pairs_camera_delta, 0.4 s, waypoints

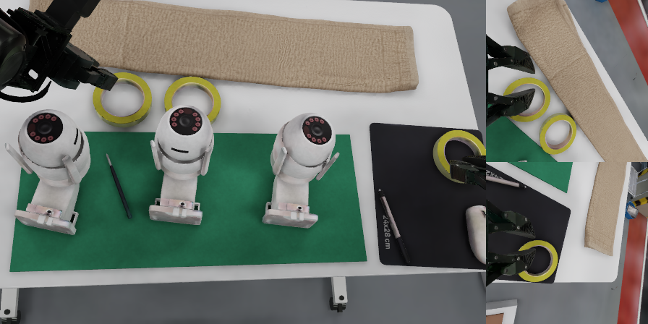R 405 2 909, -25 -23 94, 96 -19 20, 23. L -254 -163 879, 18 -5 98, 79 60 -11, 33. Camera 851, 14 -35 -93

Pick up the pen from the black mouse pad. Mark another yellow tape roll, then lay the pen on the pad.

R: position x=-126 y=+93 z=-36 rotation rx=+0.3 ry=-0.5 rz=+1.1 grip=-1 | L: position x=-2 y=+2 z=+7 rotation rx=+0.0 ry=+0.0 rz=+0.0 grip=+1
